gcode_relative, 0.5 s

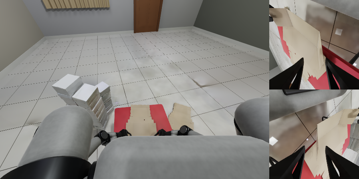R 304 -115 55, 9 66 -75, 24 71 66, 43. L 316 104 62, 26 -61 -75, -24 71 -66, 45. Base. Camera 63 60 835, 70 -1 -71, -1 -100 0

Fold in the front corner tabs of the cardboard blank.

T1 G91 G1 X7.4 Y12.8 Z12.6 A-1.0 B-4.9 C-5.1 S44.8
T2 G91 G1 X6.8 Y-7.5 Z10.7 A-0.1 B-0.5 C0.2 S45.5
